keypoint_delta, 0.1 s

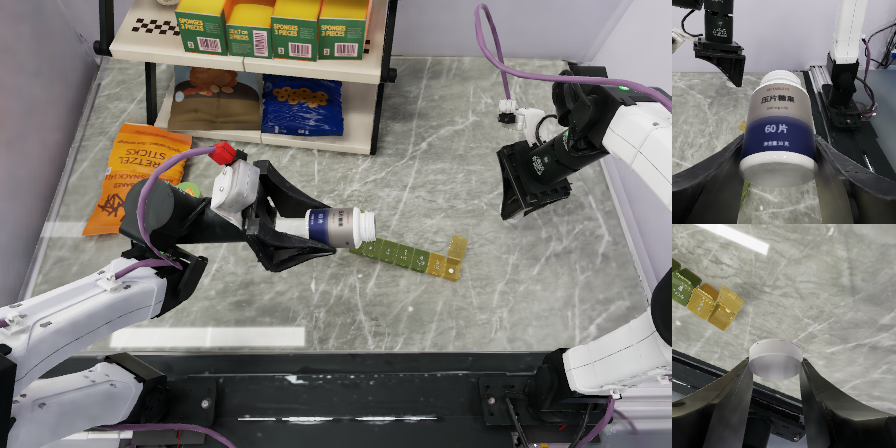R 308 628 349, -26 95 15, 92 19 34, 38. L -4 489 240, 99 -16 -2, -3 -3 -100, 50. Camera 755, 1 89 45, 100 -2 0

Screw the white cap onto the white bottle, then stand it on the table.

R489485475494487523422478501 L503497501501498543498494460
